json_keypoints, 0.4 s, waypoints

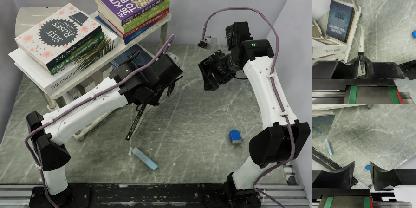R 338 -218 242, 34 36 -87, 66 -75 -6, 48. L 273 -4 270, 65 -15 -75, -41 -89 -18, 14. Camera -180 6 957, 52 -4 -86, -1 -100 4
{"right": {"points": [297.6, -261.9, 346.2, 316.0, -192.7, 244.2, 360.8, -243.7, 240.3]}, "left": {"points": [195.1, 13.9, 359.7, 265.8, -19.5, 267.1, 279.7, 10.7, 273.0]}}

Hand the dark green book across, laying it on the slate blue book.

{"right": {"points": [297.0, -261.8, 346.0, 314.5, -192.4, 243.9, 359.5, -243.4, 239.7]}, "left": {"points": [195.4, 18.7, 371.7, 270.7, -12.6, 283.1, 278.5, 5.7, 285.5]}}
